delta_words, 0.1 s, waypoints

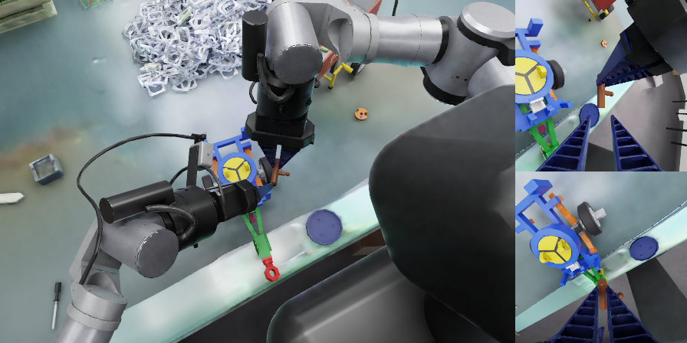R 38 720 289, -3 97 -22, 99 0 -17, 11. L 10 706 235, 64 57 51, 70 -71 -8, 28. Camera 918, 0 94 35, 100 0 0

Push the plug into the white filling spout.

R right 0 tipaway 0 close 11 L right 4 down 6 away 6 tipleft 1 close 1
